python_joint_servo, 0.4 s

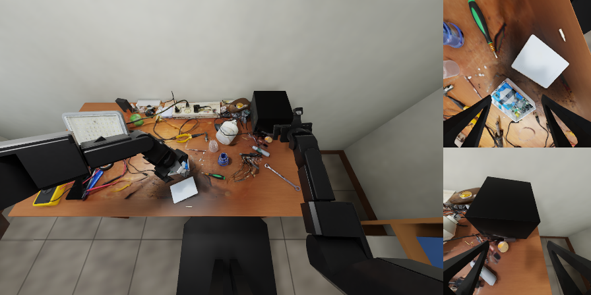R joints -6 7 -1 -87 0 1 35, 613 -268 165, 85 -9 -53, -2 -99 13, 99. L joints 46 -44 -83 90 -3 -56 -18, 440 214 88, 1 -19 -98, -82 56 -11, 86. Torso joints 0. Base. Camera 219 26 668, 50 0 -87, 0 -100 0
right.servo_j([-0.111, 0.130, -0.017, -1.519, 0.002, 0.010, 0.619])
right.gripper.move(0.099)
left.servo_j([0.794, -0.775, -1.450, 1.563, -0.055, -0.974, -0.322])
left.gripper.move(0.086)
torso.move(0.000)
base.move(0.000, 0.000, 0.000)

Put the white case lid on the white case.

left.servo_j([0.675, -0.809, -1.343, 1.593, 0.234, -0.861, -0.594])
left.gripper.move(0.093)
